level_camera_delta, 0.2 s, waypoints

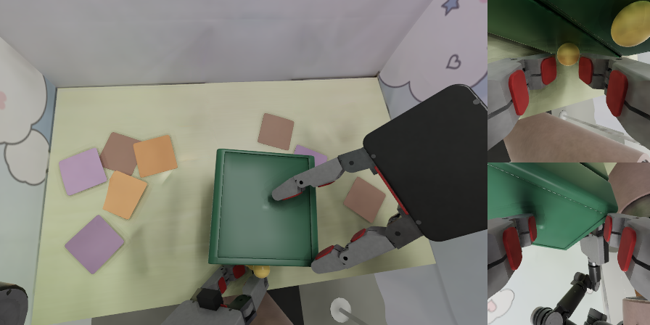R 139 382 5, -58 75 -33, 44 -5 -90, 106. L 91 595 -81, 57 67 46, 76 -64 -1, 26. Camera 629, 11 95 28, 99 -12 0

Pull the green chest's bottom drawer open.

R500500500500500500499 L500500490499500500499
